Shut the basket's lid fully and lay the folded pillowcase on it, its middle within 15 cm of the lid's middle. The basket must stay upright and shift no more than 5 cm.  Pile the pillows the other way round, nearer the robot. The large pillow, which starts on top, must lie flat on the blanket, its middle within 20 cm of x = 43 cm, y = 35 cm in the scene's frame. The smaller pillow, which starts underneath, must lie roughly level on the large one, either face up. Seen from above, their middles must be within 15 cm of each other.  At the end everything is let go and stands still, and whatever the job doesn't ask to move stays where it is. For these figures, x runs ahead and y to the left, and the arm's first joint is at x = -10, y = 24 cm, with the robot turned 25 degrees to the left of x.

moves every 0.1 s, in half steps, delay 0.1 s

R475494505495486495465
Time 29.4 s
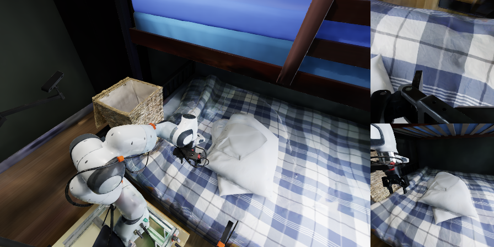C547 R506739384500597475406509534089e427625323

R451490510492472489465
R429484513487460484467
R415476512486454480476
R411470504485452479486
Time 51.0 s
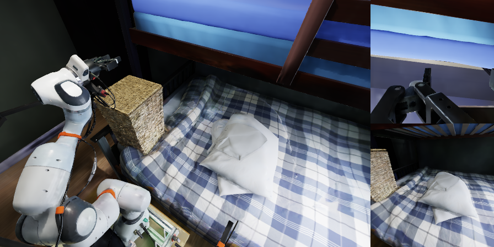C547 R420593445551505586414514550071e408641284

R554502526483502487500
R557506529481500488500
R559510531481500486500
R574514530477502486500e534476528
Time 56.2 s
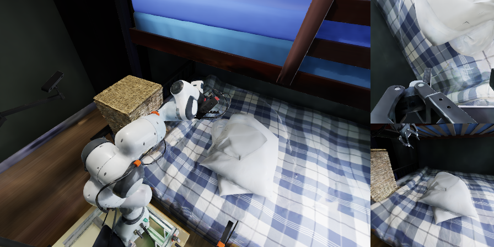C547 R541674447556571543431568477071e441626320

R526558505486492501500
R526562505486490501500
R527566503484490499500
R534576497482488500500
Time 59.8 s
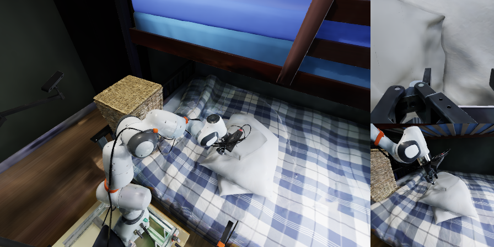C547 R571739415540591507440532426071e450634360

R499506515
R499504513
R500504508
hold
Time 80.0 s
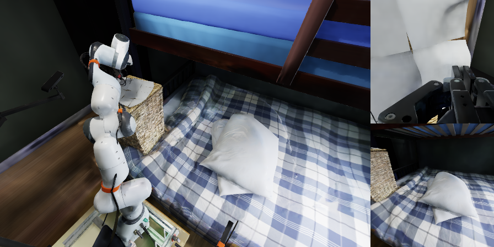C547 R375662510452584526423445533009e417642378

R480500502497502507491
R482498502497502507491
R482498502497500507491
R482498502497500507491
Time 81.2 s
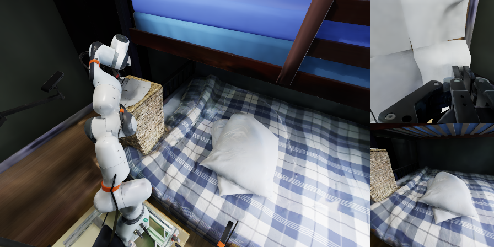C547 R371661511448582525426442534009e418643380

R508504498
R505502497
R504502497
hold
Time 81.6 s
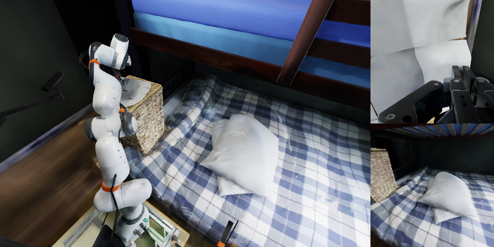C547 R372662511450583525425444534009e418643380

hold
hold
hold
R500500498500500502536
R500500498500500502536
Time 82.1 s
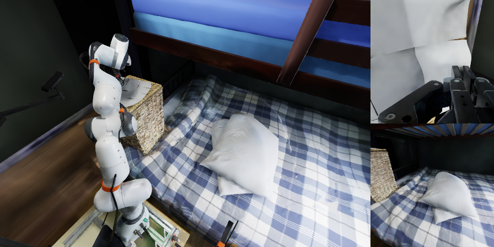C547 R372662511450583525424444534009e418643380

R500500498500500502536
R500500498500500502527
R497500496500500502518
R497500496500500502510
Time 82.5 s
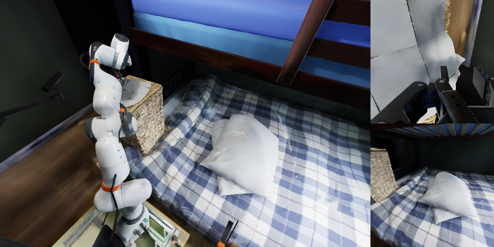C547 R372662511450583525425444534040e418643380

R497500496
R496498499
R496498501
R496498501
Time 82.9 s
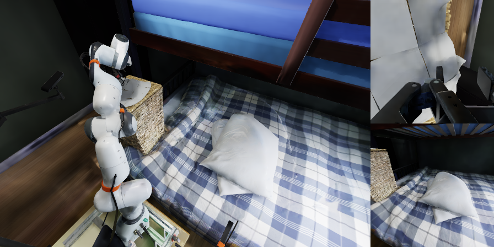C547 R372662510450583524425444535046e418642379

hold
hold
hold
hold
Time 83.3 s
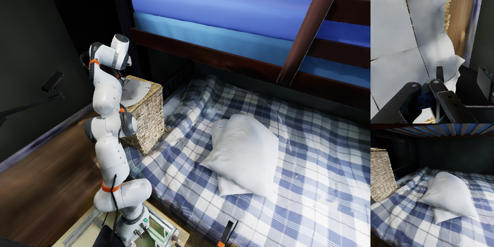C547 R372662510449583525425444535046e418642379

hold
hold
hold
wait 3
R531464494500500500460
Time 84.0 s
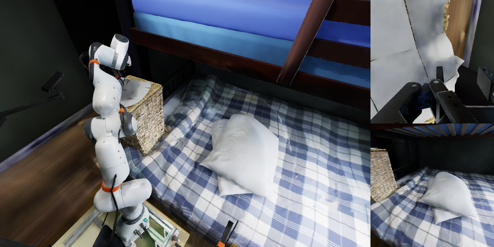C547 R372662510449583525425444534046e418642379

R560428485500500500460
R583420479500502500460
R597426474498504498467
R595444474496506499476
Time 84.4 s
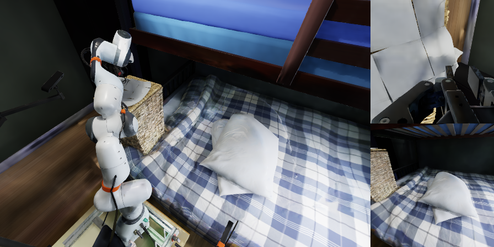C547 R379654508449582526426443535020e420641378

R590462473496506499485
R589470476494508499494
R588474474494508499500
R592482471494510499500
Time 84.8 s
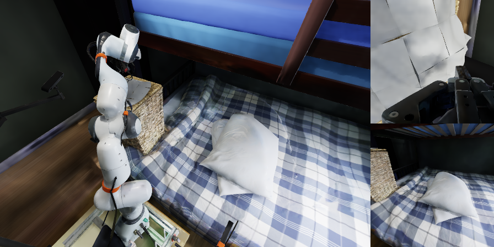C547 R393647505451583528427444539000e424639376

R594486468494510499500
R595492466492512500500
R571498469492508500500
R571504469492508500500
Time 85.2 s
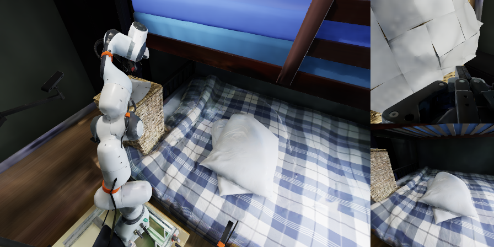C547 R407644502453583531430444545000e428637373

R576508470491510498500
R587512468491512498500
R574510471493508497500
R577512470493510497500
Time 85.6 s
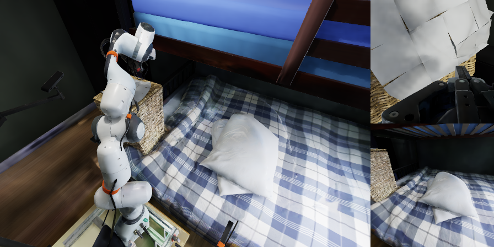C547 R418644500455583532433445550000e430635370

R581516469493512495500
R592518469491514496500
R576516474493512493500
R579520478493512493500
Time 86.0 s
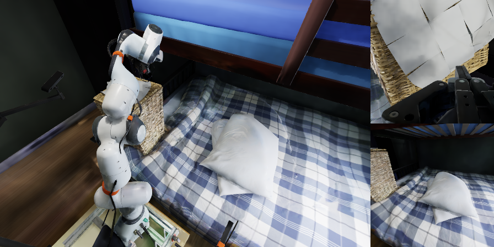C547 R429645497456584533437445555000e432634366

R583524477493514493500
R593526477493516493500
R578522480493514493500
R580522483494516493500
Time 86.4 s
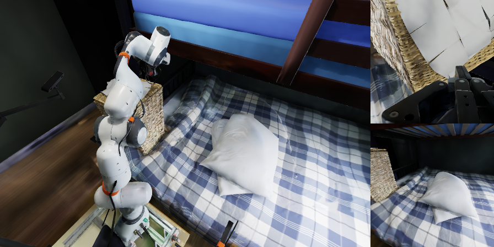C547 R440648494459585534441447561000e434633364

R583526485494516491500
R593530485492520491500
R577524486493516493500
R579526488493518493500
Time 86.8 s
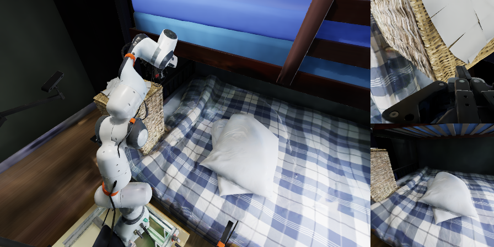C547 R451651492462586535445449566000e436632363

R583528487494520493500
R593532487493522493500
R573526487493518493500
R573530487493520493500
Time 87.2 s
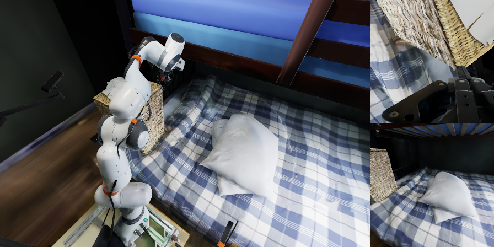C547 R463655491466587536450450571000e438632362

R575536489493522493500
R583546487493524493500
R565536487493520493500
R564540485493520493500
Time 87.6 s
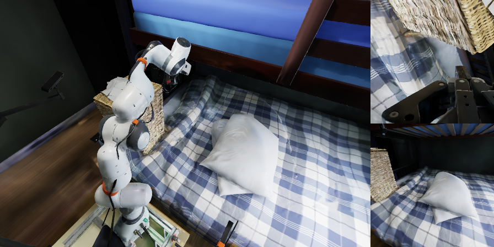C547 R473660490470588538456452576001e439632361

R564546483493522493500
R570554482491524494500
R574566481491526494500
R571570479491526494500
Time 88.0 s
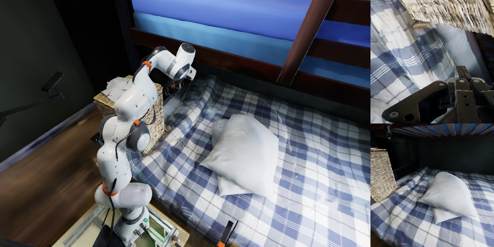C547 R483667488474589538462454581001e440632360

R569574480491526494500
R548554484493520495500
R545554482493520495500
R547556482493520493500
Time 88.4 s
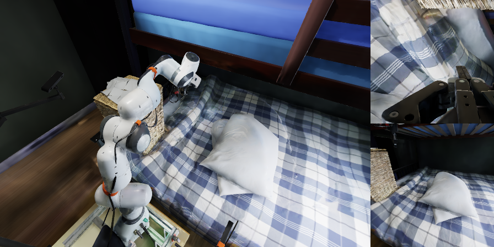C547 R492678486479590538471457585001e440632360

R555566480493524493500
R545552482493520493500
R547556482493520495500
R550558484493520493500
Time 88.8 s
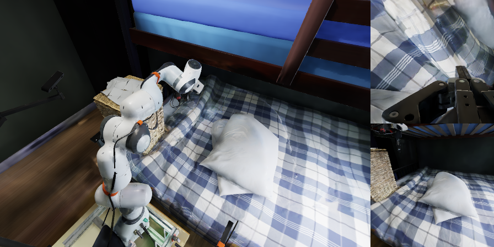C547 R498688484483591538478459588001e440631359

R558568484493522493500
R548554486493518493500
R552558487493520493500
R557562490493522493500
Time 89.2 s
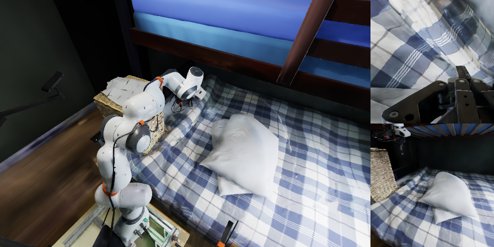C547 R504697482487592538485460591001e441631359

R563572491492524491500
R554558493492518491500
R556562495491518494500e517514525
R558564494491520494500e518516527
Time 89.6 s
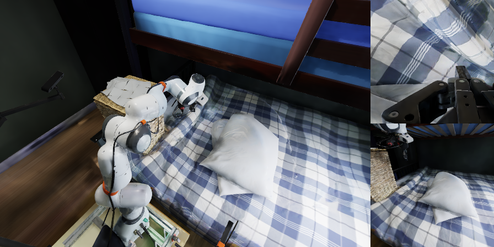C547 R510707480491592537493462592001e441632361

R566570494491522494500
R556558497493518493500
R555560497493518493500
R553564499493520493500
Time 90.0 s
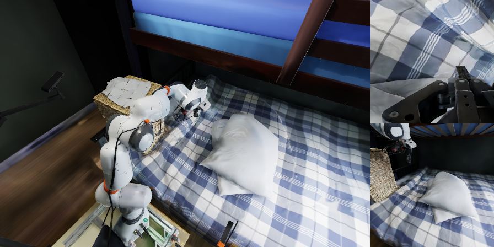C547 R518716477496593536501464593001e443634364

R559572498493522493500
R549558502493518495500
R549564502493518495500
R552568504495520497500
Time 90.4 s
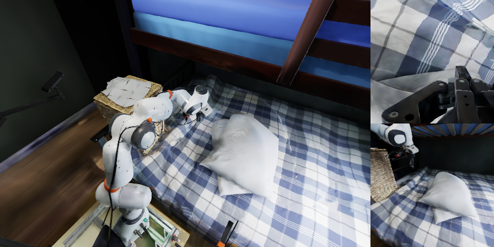C547 R524726475500594533508467594001e444636368

R556576503495522497500
R546562505497518496500
R544566507497518496500
R543572510497520496500
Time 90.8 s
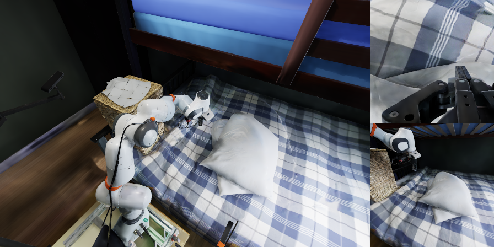C547 R530736474505595531515469594001e446639372

R545580509498522498500
R538566508498518498500
R538572508498518498500
R539576510498518498500
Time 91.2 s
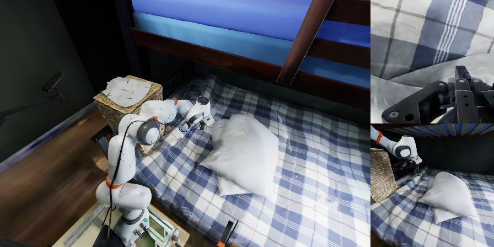C547 R535747472509596528523470593001e447643377

R541584512498520498500
R535568513498516498500
R534574515498516498500
R535578519498516498500
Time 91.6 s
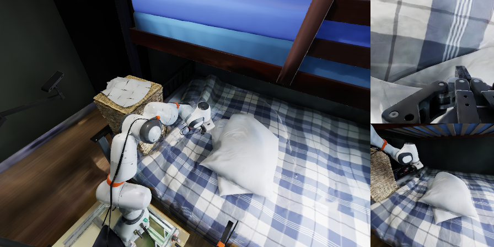C547 R539758470512596525530472591001e449648382

R537584521500518498500
R533572524500516498500
R532568526500514498500
R530558528500512500500
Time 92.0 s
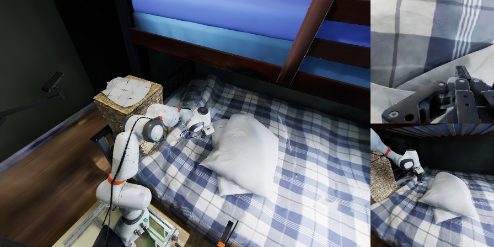C547 R542769469515596523536473589001e450653387

R528552529502510500500e530548526
R526546529502510500500
R524540528502508500500
R522534526502508500500
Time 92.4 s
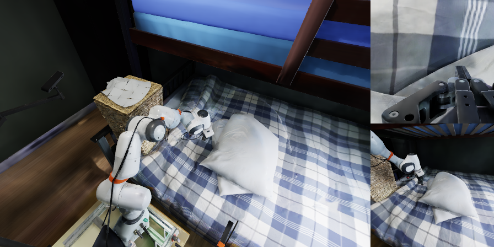C547 R544776468517596521540474588001e452657390

R520528527502506502500
R518526527502506502500
R518526527
R518526527502506502500
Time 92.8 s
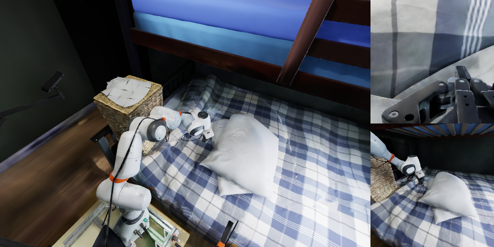C547 R545779468518596520542474587001e452660391

R514524528
R512518528
R512514528
R510510529
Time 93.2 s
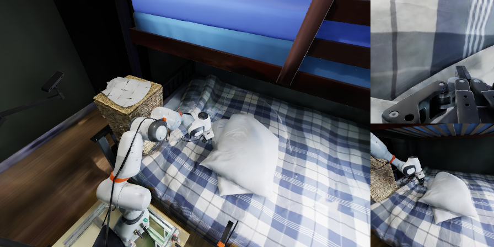C547 R546781468518596519543474586001e453661392

R510508527
R510508527
R509508525
R508506519
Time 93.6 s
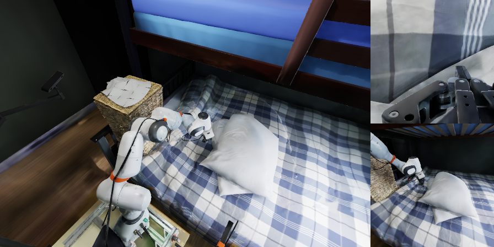C547 R546782470518596520544474586001e454662393

R504504511
R501500504
R496498501
R495496497
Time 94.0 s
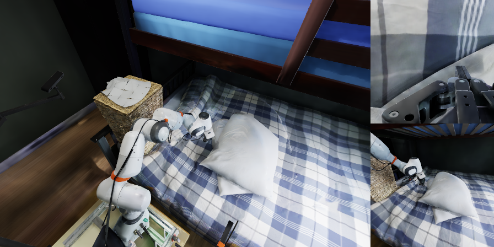C547 R548783472518596521544473585001e455664394

R495496497
R495496495
R497496495
R497496496
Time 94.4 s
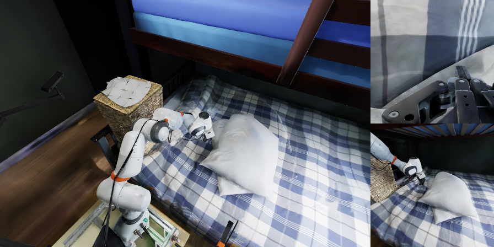C547 R548783472518596521544473585001e455665394

R497496496
R497496496
R497496496
R501526496
R503556495
R505570497
R512592498
R519602504501496496500
R522590510501496494500
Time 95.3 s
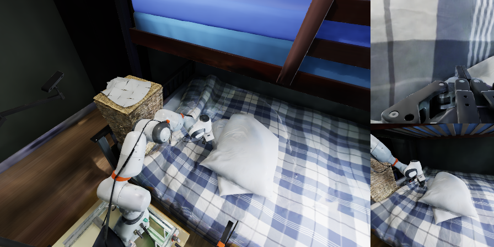C547 R546790470515597520547475585001e457668395

R525584513503494493500
R526576515503494493500
R530566516503494493500
R536556515503494493500
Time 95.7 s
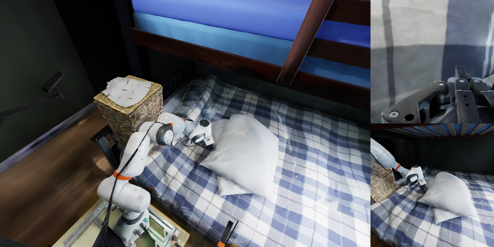C547 R548802470515597519547476585001e460675397

R550540514503496493500
R560528512503496493500
R575520507503494493500
R584516499503494495500
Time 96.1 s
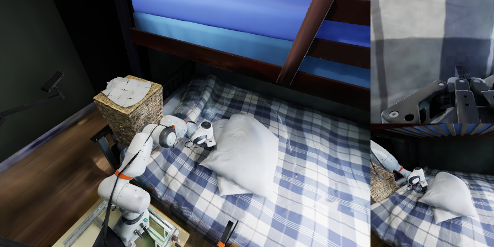C547 R553806470517597519547475585001e463680398

R588516492502494498500
R592516489502494498500
R603516485501494494500
R624518476502494489500
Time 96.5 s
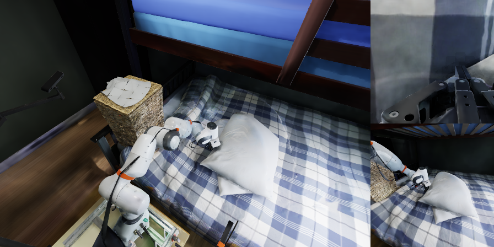C547 R560805469514597520547475585001e469684396

R635522470501494487500
R640526465501494485500
R641530461501494484500
R639534459501494484500
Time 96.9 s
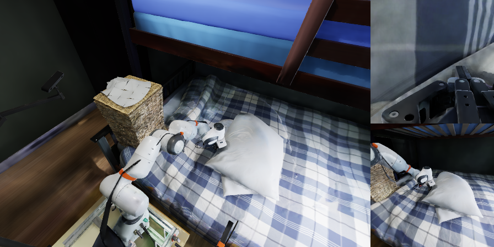C547 R572803467514596523547473584001e475688393

R636536458501496477500
R636538458505496473500
R630540457508494468500
R617542462510494467500
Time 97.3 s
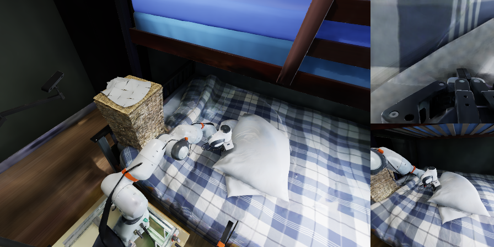C547 R585802464518595526546469583001e481694390

R608542461510496467500
R588540463506498472500
R584540460505498473500
R577540459503498473500
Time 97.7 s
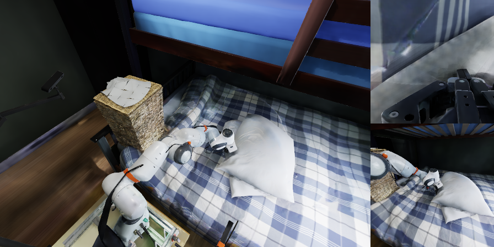C547 R593802464525592532543460581000e484698387

R575542458503498475500
R573542458501498475500
R573542456501500475500
R570542455501500475500
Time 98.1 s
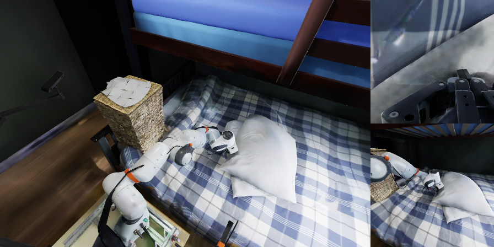C547 R597802463529589535541456580000e485700386

R570542455501500477500
R564542454500500480500
R558542455498500480500
R552542455496500482500
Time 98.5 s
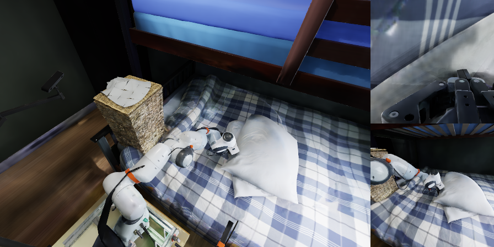C547 R600802463532587537540452578000e486701385

R548542455494500483500
R546542456495500485500
R546542456495500485500
R544542456495500485500
R544542456495500485500
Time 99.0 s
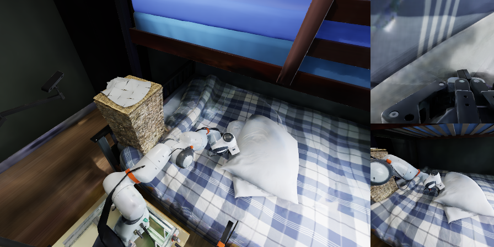C547 R601802463533587537539452578000e487702385

R544542456495500485500
R544542456495500485500
R544542456495500485500
R544542456495500485500
R544542456495500485500
R544542456495500485500
R500500500500500500500
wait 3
R502504498
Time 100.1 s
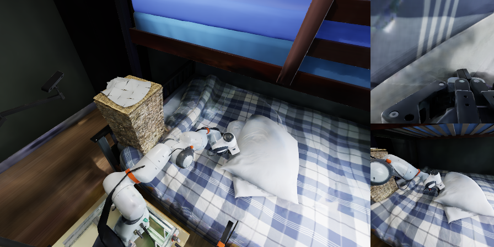C547 R601802463532587538539452578000e487702385

R504504497
R477492507
R452478516
R430484525495502487500
R412494528489502478500
R409516523484504471500
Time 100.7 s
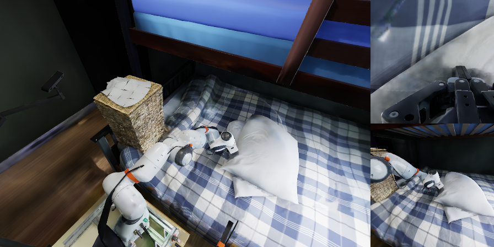C547 R598800467535586538538450578000e484699388

R417532513481506469500
R444544497485506477500
R471550490490504484500
R501550484494504491500
